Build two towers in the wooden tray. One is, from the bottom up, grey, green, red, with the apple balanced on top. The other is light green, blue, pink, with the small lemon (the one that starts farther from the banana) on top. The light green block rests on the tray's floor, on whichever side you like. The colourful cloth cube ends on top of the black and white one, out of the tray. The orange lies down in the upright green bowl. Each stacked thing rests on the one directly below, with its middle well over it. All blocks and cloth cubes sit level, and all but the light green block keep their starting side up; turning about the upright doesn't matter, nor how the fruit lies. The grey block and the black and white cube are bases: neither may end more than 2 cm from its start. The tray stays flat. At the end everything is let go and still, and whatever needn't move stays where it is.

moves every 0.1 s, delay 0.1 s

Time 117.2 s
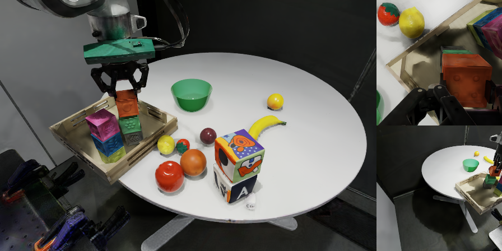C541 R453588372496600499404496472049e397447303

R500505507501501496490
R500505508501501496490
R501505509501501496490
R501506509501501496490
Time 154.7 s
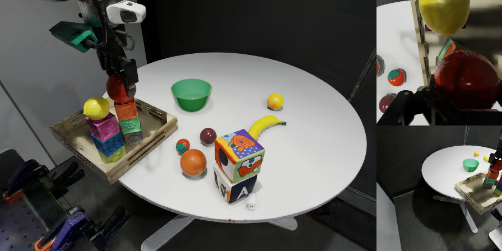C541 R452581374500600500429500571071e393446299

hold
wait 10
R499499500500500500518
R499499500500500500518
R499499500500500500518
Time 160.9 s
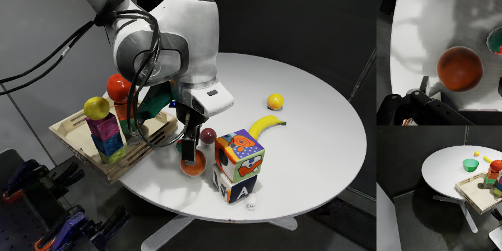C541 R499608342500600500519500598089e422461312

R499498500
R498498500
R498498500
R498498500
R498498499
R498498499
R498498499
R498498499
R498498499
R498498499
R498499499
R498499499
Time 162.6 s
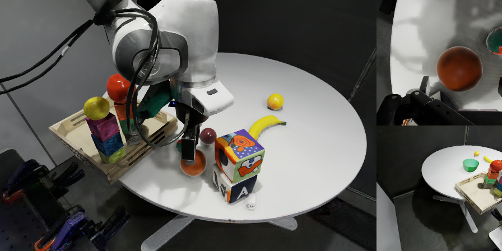C541 R499608342500600500518500598089e422460311

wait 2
R501503500
R501506500500500499500
R502509501
R503512501
R504511502
R505514503
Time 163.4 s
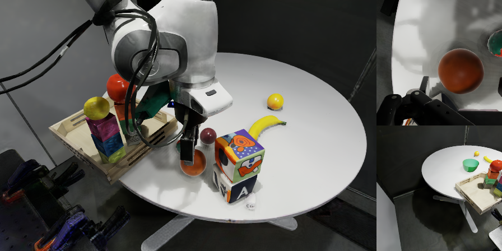C541 R498608342500600500519500598089e422460311

R506516503
R507518503
R508519502
R508517502500500497500
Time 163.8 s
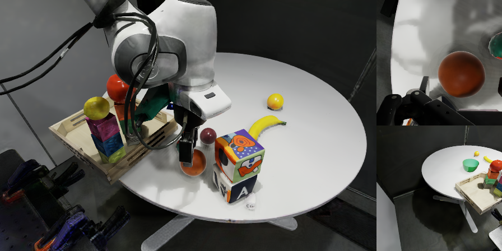C541 R497610342499600500519500598089e423461312

R509517503501500497500
R509517503
R508518503
R508519502
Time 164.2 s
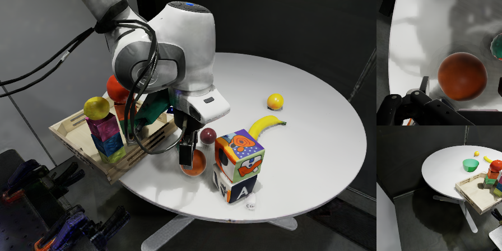C541 R497612342500600500519500598089e424462313

R508519502
R508519502
R508519502
R508520502500500499500
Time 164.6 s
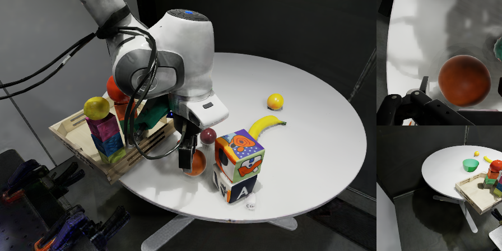C541 R497615342500600500519500598089e425464314

R508520502
R508520503
R510517504
R511514504
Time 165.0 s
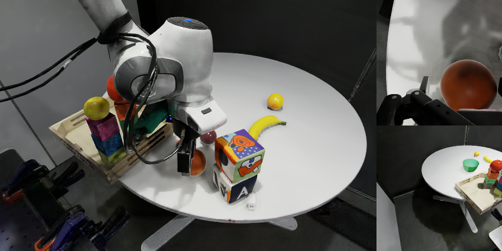C541 R496618341499600500519501598089e426465314

R512511504
R512510504
R511509504
R509509504
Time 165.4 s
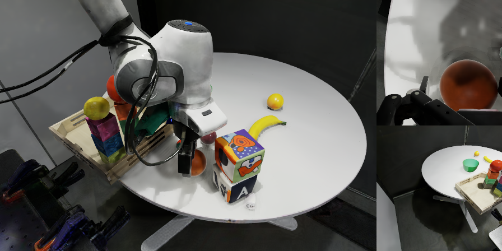C541 R497619341500600500519500598089e427466315

R506508503
R504505502
R502501501
hold
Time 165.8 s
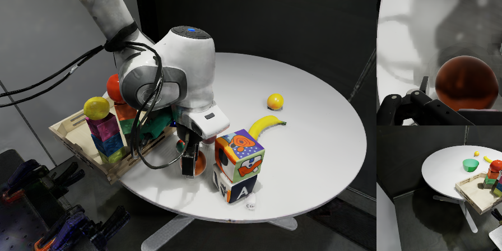C541 R499622342501600500519500598089e429468316

R499497499
R498497499
R498497499
R498497499
R498497499
R498497499
R498497499
R498497499
R497498499
R497498499
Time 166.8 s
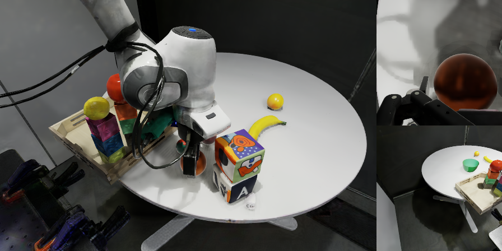C541 R499622343501600500519500598089e429468316

R497499499
R497499499
R497500499
R498500499
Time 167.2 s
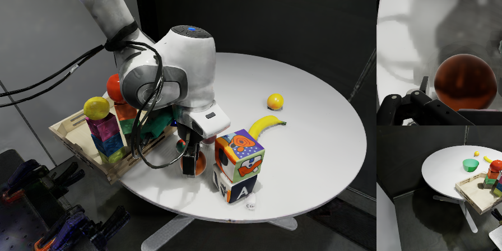C541 R499621342501600500519500598089e429468316

hold
hold
hold
hold
R500500500499500500460
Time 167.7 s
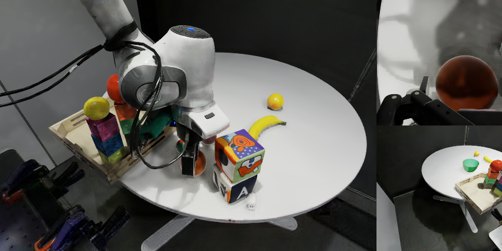C541 R498621342501600500519500598089e429468316

R500500500499500500460
R500500500499500500460
R500501500499500500460
R500502500499500501460
